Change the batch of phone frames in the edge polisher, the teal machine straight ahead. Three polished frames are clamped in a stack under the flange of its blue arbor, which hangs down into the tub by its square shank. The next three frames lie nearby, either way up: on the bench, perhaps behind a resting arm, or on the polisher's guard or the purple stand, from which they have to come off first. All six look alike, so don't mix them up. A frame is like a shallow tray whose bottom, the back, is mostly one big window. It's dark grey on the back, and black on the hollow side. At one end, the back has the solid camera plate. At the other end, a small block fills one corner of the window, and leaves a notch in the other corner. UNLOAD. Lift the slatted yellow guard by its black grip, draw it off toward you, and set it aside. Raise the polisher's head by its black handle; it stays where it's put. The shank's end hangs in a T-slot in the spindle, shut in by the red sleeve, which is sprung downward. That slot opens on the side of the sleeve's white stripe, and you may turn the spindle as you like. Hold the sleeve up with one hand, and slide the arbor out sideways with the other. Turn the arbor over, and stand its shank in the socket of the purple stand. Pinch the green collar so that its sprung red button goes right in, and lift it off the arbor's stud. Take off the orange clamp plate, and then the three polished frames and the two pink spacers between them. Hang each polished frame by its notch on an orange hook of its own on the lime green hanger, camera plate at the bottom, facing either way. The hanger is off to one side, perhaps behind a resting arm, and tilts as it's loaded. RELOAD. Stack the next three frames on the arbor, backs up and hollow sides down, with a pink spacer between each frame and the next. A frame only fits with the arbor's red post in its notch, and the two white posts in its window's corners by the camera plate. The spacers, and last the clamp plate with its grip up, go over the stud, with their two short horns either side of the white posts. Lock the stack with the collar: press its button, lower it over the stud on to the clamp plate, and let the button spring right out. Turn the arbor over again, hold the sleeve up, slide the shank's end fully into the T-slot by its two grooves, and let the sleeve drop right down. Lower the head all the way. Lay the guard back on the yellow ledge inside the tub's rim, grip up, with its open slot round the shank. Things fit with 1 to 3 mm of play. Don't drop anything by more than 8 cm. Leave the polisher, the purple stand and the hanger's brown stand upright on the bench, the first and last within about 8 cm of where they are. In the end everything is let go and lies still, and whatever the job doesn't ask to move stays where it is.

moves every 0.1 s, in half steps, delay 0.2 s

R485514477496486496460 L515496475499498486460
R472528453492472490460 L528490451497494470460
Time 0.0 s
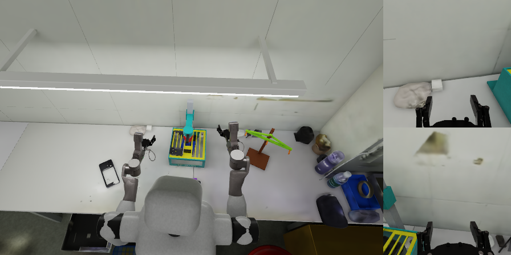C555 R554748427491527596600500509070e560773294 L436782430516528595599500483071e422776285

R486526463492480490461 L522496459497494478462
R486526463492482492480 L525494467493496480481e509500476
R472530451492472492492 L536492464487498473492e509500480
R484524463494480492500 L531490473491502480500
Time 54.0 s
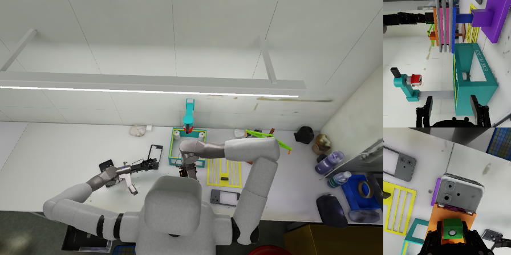C555 R500765354500600498403500476035e572668339 L456776379596500528500600500070e367727306

Re492486494
hold
hold
hold
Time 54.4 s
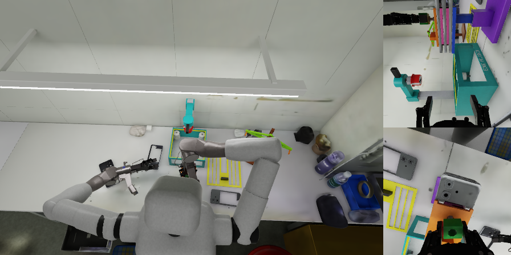C555 R499763354500600499403499476035e571665337 L456776379596500528500600500070e367727306

R506478506502502498490 L516496497484500503460
R510456510 L532490495468498505460
R527464531502508500490 L536480490468500503471
R544486548500512502490e519480475 L532482491474500501490
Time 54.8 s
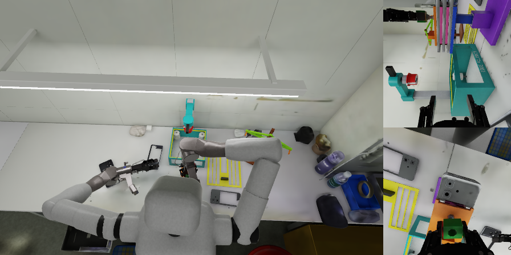C555 R501759354501600498403501476035e572663336 L459777379595506530498599488039e366725305

R555500554498514500490e517482477 L528484493476500501500
R557504557498516500490 L528484493476500503500
R551510556498516502490 L526482493476500503500
R549516554496516502490 L526482493476500503500
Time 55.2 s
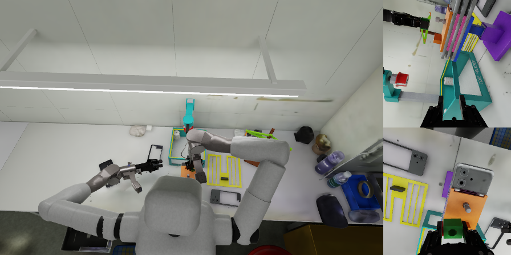C555 R509758363500600497401500483035e575661333 L464775378595513528496595470029e365722304

R546522552494518502490 L526484493476500503500
R545526554496518502490 L526482493476498503500
R544530552496518502490 L526482491476498503500
R540532552496518502490 L528480491478500503500
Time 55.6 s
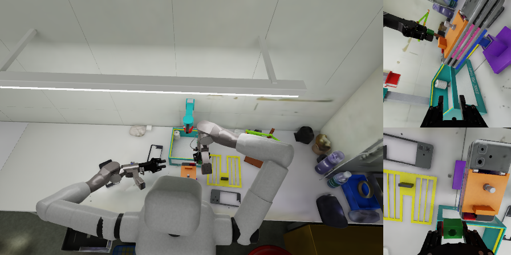C555 R519761375499600495400498496035e579666334 L469773376594522526494586450029e364719304

R540536552498518500490 L528480491478500503500
R536538550498518500490 L526480491478498503500
R534542550498520500490 L526478491476498503500
R534544552498520500490 L526478489476498503500
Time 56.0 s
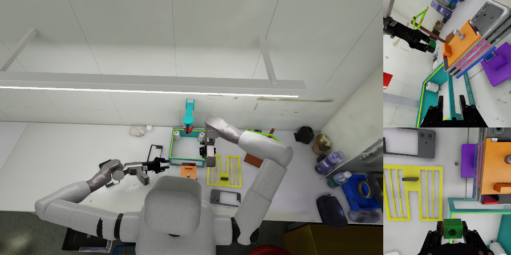C555 R526767384497600494400498506035e580671337 L474770374593528523493577437029e364718304

R532544551498518498490 L526476491478498503500
R530546549500518498490e499550522 L526476489478498503500
R528550549500520498490e501556522 L528474489476498503500
R526552545500520500490 L528474489476500501500
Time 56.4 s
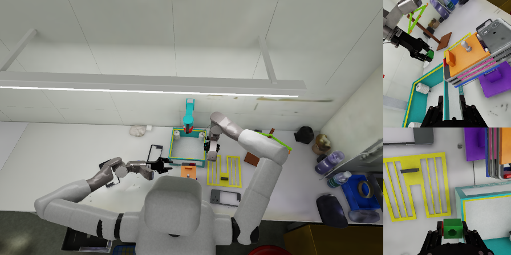C555 R533775395497600494402498519035e579677341 L478767372592535519492564423029e364717304

R524552547502520500490 L530472489478500501500
R522552547502520498490 L530474491478498503500
R524554547502520498490 L532472489478498503500
R522556545504520498490 L534474488478498503500
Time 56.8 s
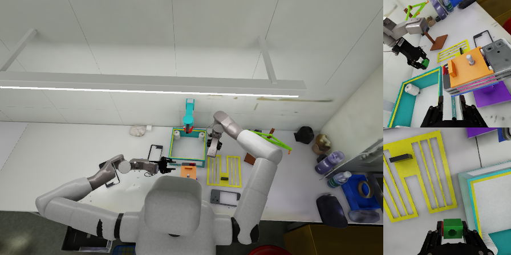C555 R538784405497600496406498533035e577687345 L483764369591540514492548412029e364716307

R522558545504520496490 L536476490476498503500
R520558541502518496490e475562515 L536476490476498503500e513518527
R513564529502512498490e478564511 L536480494478498503500e517520529
R505566516500508500490 L536484496480498501500
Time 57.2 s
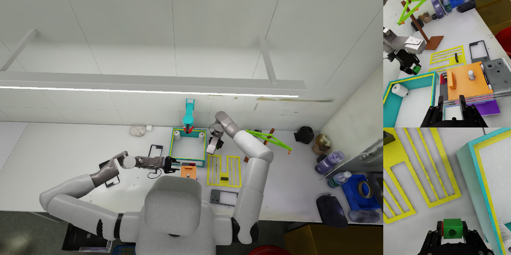C555 R542794415499600499411499546035e572696348 L489760367589545508493530405029e366717311

R500558506500506500490 L532488499484500501500
R500544506 L524488501488500501500
R504530504 L516490501492500500500
R502514502 L518494503492498502500
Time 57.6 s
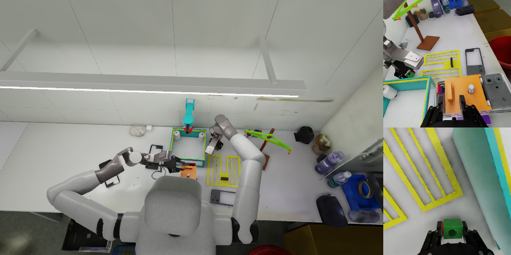C555 R544806419499600500414499551035e568706350 L495758365588548502494515401029e369720317

R500506500 L522496505490498502500
L524494507490500500500
L520494507492498500500
L518494505492498500500
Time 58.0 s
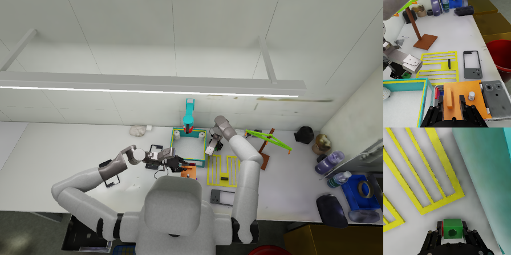C555 R544808419499600500414499551035e567708350 L499758366587550499495507400029e372721321

L518494505492500500500
L516494505492500500500
L514494503
L508496504
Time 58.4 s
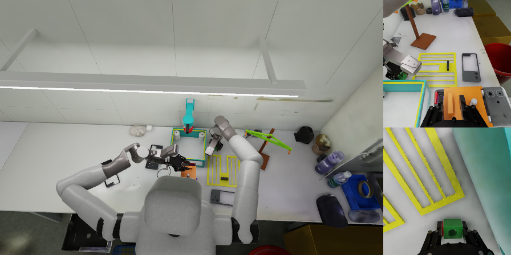C555 R544808419499600500414499551035e567708351 L502758366586550497496500400029e374722324

L504496504
L502496504
L504496502
L504496502
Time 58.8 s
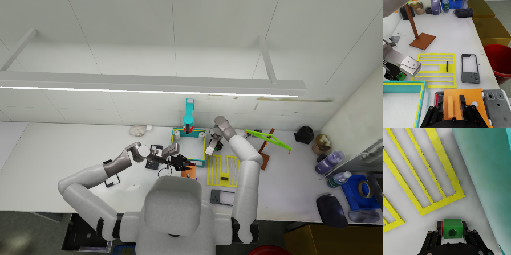C555 R544808419499600500414499551035e567708351 L503758366586550496496500400029e375723325

L502496502
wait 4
R500498500500502500514 L500522500
R500498500500502500506 L500544500
R500498500500500500524 L498552496
R500498500500500500517 L498542496
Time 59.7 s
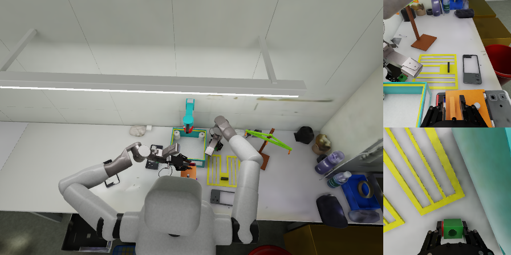C555 R544808419499600500414499551043e567708350 L503761367587550497496501400029e376723325

R500482500500500500512 L500524498
R500468500 L500512498
R500464504 L500504498
R500478504 L500504498
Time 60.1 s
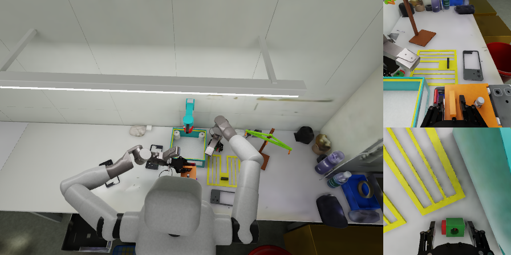C555 R544806419500600499414500551060e567707350 L503766367587550497496500400029e376725325

R500482502 L500504496498500500471
R500482500 L500502498498500500471
R500480502 L500502498498500500484
R500482502 L500500498498500500492
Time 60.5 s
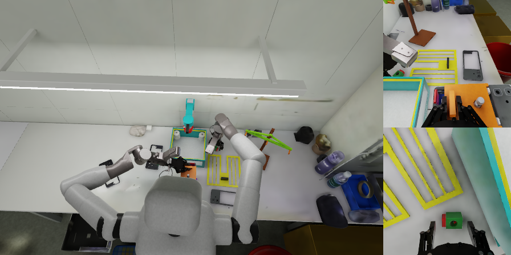C555 R544802419499600500414500551060e569704350 L503766367587550497496500400013e376725325

R500484502 L500500498500500500491
R500482502 L500500500500500500491
R500486502
R498492502
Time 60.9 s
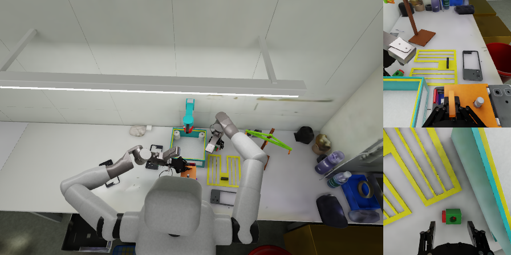C555 R544799419499600500414500551060e569702350 L503766367587550496496500400010e376725325

hold
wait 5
L500466498
L500430498
L500440502
